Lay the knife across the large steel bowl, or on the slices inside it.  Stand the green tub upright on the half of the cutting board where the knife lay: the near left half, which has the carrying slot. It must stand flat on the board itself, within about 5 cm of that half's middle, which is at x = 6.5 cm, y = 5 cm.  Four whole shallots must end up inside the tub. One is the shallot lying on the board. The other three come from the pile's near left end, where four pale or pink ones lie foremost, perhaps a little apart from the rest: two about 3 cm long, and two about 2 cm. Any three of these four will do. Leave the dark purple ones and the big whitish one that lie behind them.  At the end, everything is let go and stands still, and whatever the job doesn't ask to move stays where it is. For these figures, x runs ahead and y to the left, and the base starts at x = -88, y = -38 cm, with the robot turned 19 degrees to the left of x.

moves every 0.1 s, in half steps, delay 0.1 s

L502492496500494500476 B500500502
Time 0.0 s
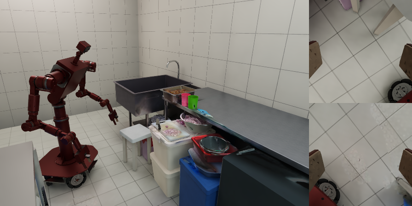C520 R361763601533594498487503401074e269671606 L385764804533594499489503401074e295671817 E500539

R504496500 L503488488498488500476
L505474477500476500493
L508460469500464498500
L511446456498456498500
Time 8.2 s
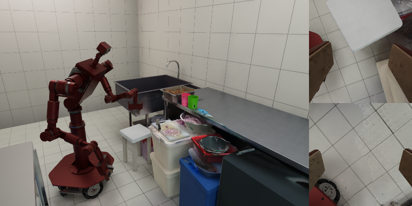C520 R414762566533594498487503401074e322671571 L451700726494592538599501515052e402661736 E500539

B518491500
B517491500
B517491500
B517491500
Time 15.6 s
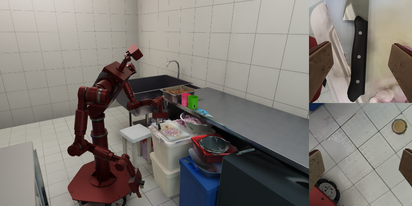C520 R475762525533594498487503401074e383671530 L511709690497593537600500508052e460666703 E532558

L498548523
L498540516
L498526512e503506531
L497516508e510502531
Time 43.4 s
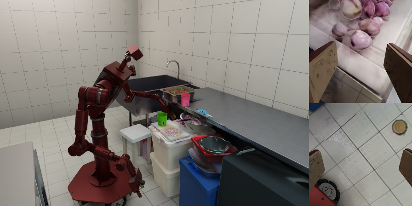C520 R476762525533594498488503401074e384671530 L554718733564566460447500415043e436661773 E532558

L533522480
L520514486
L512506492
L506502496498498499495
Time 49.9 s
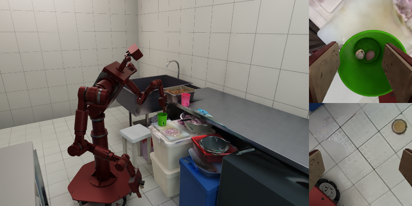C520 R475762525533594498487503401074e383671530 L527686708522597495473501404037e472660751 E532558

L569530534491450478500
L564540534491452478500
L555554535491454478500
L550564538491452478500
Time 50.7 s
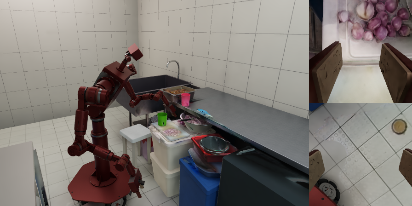C520 R475762525533594498487503401074e383671530 L552707722552585509541485410034e455668749 E532558

L520534514498486495500
L515518506e499504485
L508508503e498504489
hold
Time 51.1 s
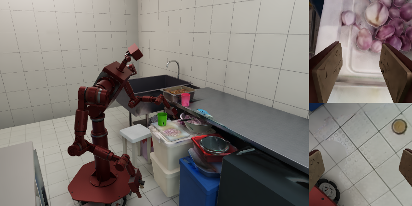C520 R475762525533594498487503401074e383671530 L556714725554583513548482414034e453670746 E532558

hold
hold
L506506502
L513512505499498504500
L525522507498498506500
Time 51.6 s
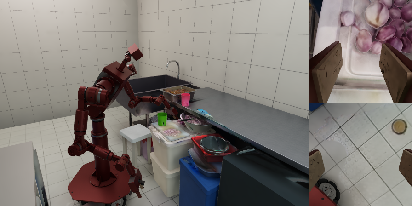C520 R475762525533594498487503401074e383671530 L557715726554583513549482415034e454669746 E532558

L533528508498500506500
L530526507
L524522505
L514514503
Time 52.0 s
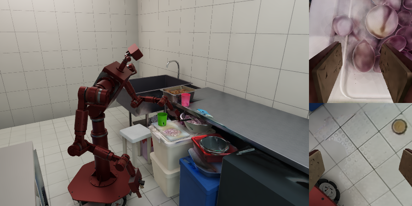C520 R475762525533594498487503401074e383671530 L563720727551585513550483415034e459668745 E532558

L506506502
hold
hold
hold
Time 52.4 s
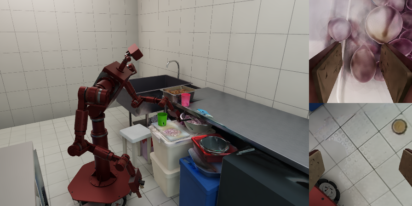C520 R475762525533594498487503401074e383671530 L564722728551585512550483415034e460668744 E532558

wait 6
L500500500500500500495
L500500500500500500495
L500500500500498500495
L500500500500500500495
L500500500500500500495
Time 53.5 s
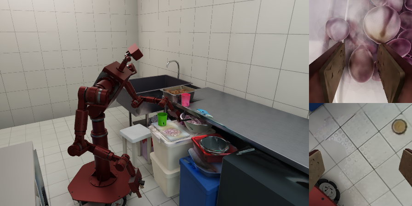C520 R475762525533594498487503401074e383671530 L564721727551585512549482415027e460668744 E532558

L500500500500500500495
L502500501500500500495
L500500500500500500495
L500500500500500500495
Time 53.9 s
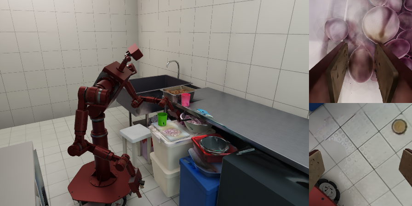C520 R475762525533594498487503401074e383671530 L565721727551585512549482415022e460668744 E532558

L500500500500500500495
L500500500500500500495
L500500500500500500508
hold
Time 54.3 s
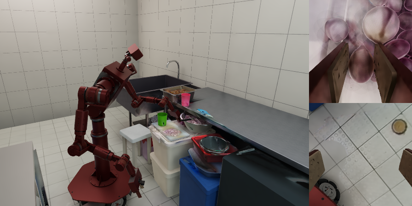C520 R475762525533594498487503401074e383671530 L565721727551585512549482415022e460668744 E532558

hold
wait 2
L494494500
L488486498
L472472496499502504500
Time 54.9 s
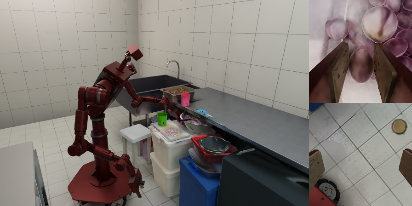C520 R475762525533594498487503401074e383671530 L564720727551585512549482415022e460668744 E532558

L457462495500504506500
L445446488500506511500
L436432483501510515500
L436422476501514520500
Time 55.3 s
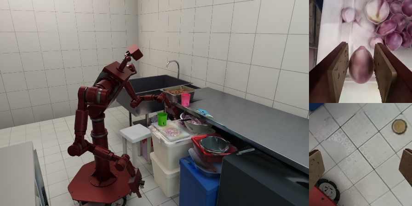C520 R475762525533594498487503401074e383671530 L553711724546588510547486413022e459668745 E532558

L436416472500516523500
L439418464500518523500
L440424461500518523500
L433444456500518523500
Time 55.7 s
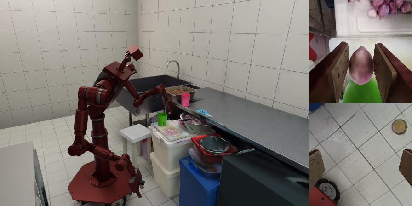C520 R476762525533594498487503401074e383671530 L539694719530595506538494408022e466666743 E532558

L426462453499518525500
L430486459500516523500
L437502464499514519500
L453508476500510513500e489508472
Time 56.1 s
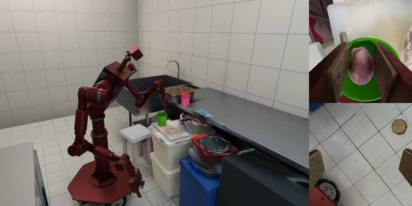C520 R475762525533594498487503401074e383671530 L525687710514599503527499404022e471665736 E532558

L471508485501506509500
L486504493
hold
hold
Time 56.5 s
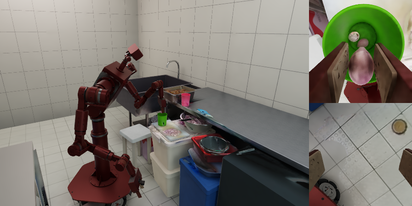C520 R475762525533594498487503401074e383671530 L519688707509600503523501403022e469666732 E532558

hold
L500512500
L499524497
L497550497
L496570499
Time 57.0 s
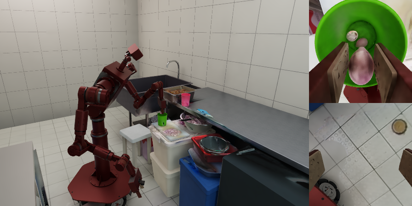C520 R475762525533594498487503401074e383671530 L519693706508600502523500403022e467667733 E532558

L494572500
L494568498
L496546499
L497524501
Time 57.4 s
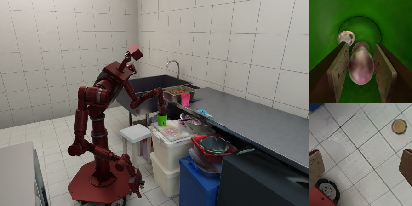C520 R475762525533594498487503401074e383671530 L518707705508600502523500403022e460669736 E532558

L499510502500500500514
L499504502500500500512
hold
hold
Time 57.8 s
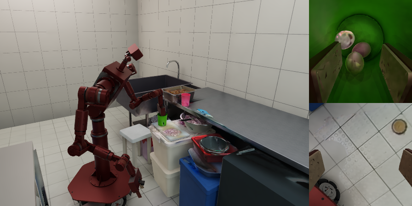C520 R475762525533594498487503401074e383671530 L518709705508600502523500403034e458670737 E532558

hold
hold
hold
hold
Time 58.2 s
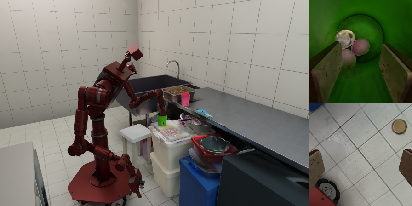C520 R475762525533594498487503401074e383671530 L518709705508600502523500403034e458670737 E532558

hold
L500488500
L500474500
L504448500499502497500
L508430503
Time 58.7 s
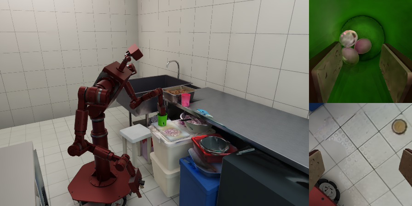C520 R475762525533594498487503401074e383671530 L518705706509600503522501403034e460669737 E532558

L523416513497508490500
L537408522497516484500
L547436539496522475500
L556462551495528468500
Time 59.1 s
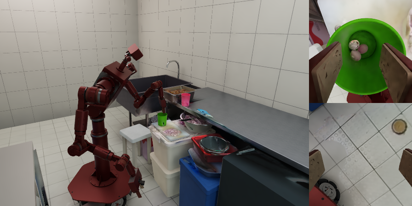C520 R475762524533594498487503401074e383671530 L524688709518598500513497401034e466666739 E532558

L544502561495530466500
L533532566494532464500e391512594
L516568572494534464500e347510593
L508588571494532464500
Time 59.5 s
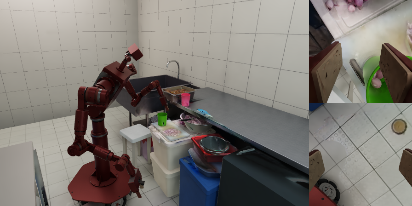C520 R475762524533594498487503401074e383671530 L533689721542590487486492401034e453666756 E532558

L514586554495532468500
L528580540495532468500
L549562512494528470500
L564548494493526472500
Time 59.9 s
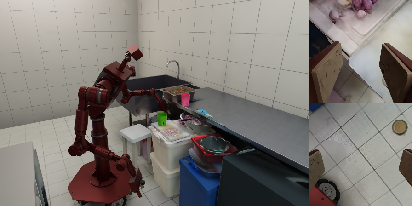C520 R476762525533594499488503401074e384671530 L539706732559576471460496408034e428664770 E532558

L567532482495520479500
L562520476495512485500
L544512480497508490500
L523510489
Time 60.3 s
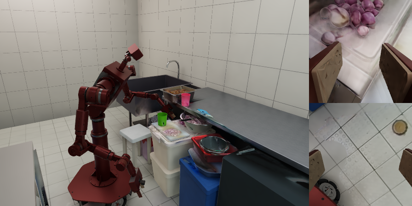C520 R476762525533594499488503401074e384671530 L551713729564566461448500415034e433663771 E532558

L510504495
L503500497
hold
hold
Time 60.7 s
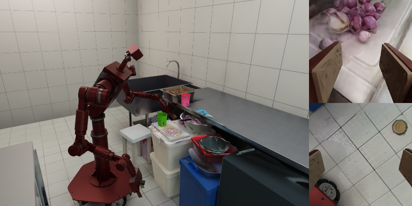C520 R476762525533594499488503401074e384671530 L554714728565565460447501415034e436663770 E532558

hold
L505504493
L511508489503500503500
L520516480504500506500
L530522473504500506500
L536526473
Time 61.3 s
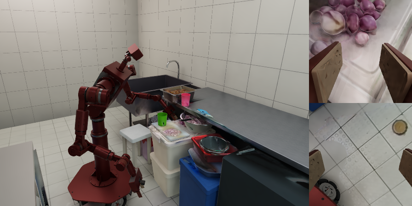C520 R476762525533594499488503401074e384671530 L556717724563568461447501415034e440664767 E532558

L537526475
L529518479
L523510485
L517506489
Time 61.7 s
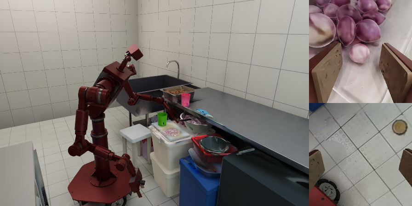C520 R476762525533594499488503401074e384671530 L563722720562569462447500415034e447666762 E532558

L511502493
L503500497501500503495
L501498498501500503495
L500500500500500500495
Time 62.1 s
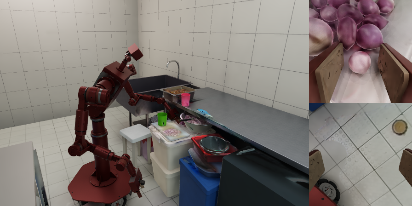C520 R476762525533594499488503401074e384671530 L565722719561569462447501415031e449666760 E532558

L500500500500500500495
L500500500500500500495
L501500498500500500495
L501500498500500500495
